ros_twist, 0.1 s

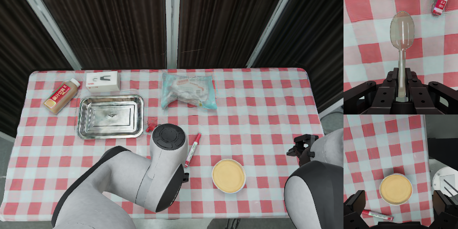R 327 -241 297, -1 1 -100, -100 0 1, 85. L 282 63 92, -17 0 -98, 3 -100 0, 8. Camera 201 36 882, 37 6 -93, 15 -99 0

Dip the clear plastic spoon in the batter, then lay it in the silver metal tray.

right_twist: {linear: {x: 0.000, y: 0.000, z: 0.000}, angular: {x: 0.00, y: 0.00, z: 0.00}}
right_gripper: {position: 0.085}
left_twist: {linear: {x: 0.003, y: -0.011, z: 0.019}, angular: {x: -0.01, y: 0.06, z: -0.02}}
left_gripper: {position: 0.000}
